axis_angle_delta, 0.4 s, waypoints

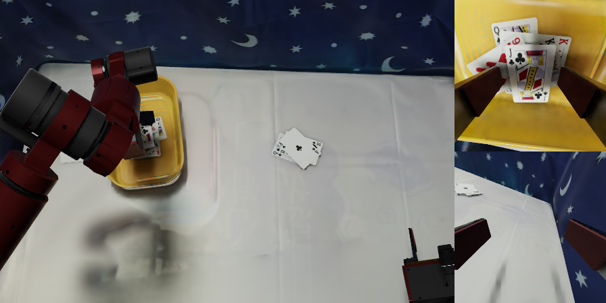R 319 -421 99, 94 1 -35, 12 -95 29, 92. L 535 194 41, 5 -6 -100, -97 -24 -4, 68. Camera 37 -20 1186, 38 1 -93, 3 -100 0

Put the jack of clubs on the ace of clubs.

right position: 0.0 0.0 0.0; rotation: -0.90 -0.40 0.17 0.1
left position: 0.0 0.0 -1.2; rotation: 0.02 -0.93 0.36 0.1; gripper: 6.8
